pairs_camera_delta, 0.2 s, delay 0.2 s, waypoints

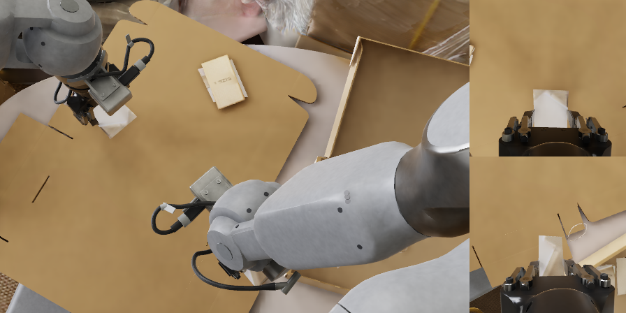R 20 149 1009, 0 26 96, 73 -65 18, 36. L -208 -74 1113, 1 26 97, -72 67 -17, 50. Camera 1118, 0 -26 -96

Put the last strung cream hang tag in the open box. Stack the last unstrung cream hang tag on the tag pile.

R: position x=+66 y=+1 z=+0 rotation rx=+0.2 ry=-0.2 rz=-1.3 grip=-6 | L: position x=+44 y=-17 z=+4 rotation rx=+0.3 ry=+0.0 rz=+0.4 grip=-7
